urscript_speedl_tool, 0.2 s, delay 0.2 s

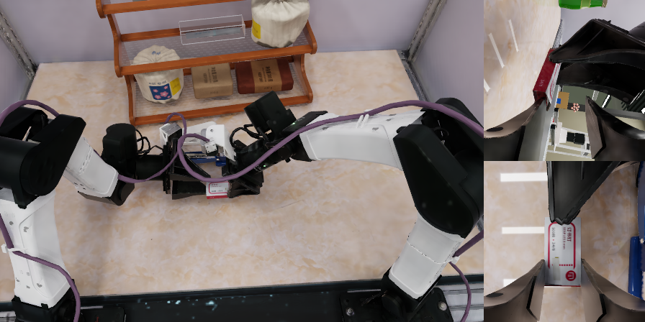R -28 668 387, -76 65 -6, -4 4 100, 38. L -81 659 391, 99 13 8, 12 -99 7, 44. Camera 745, 0 83 56, 100 0 0

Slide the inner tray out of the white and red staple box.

speedl(in_tool([-0.001, -0.002, 0.001, 0.00, -0.01, 0.01]), a=5) # right
rq_move(158) # right
speedl(in_tool([0.002, -0.003, -0.007, -0.01, -0.02, -0.01]), a=5) # left
rq_move(127) # left
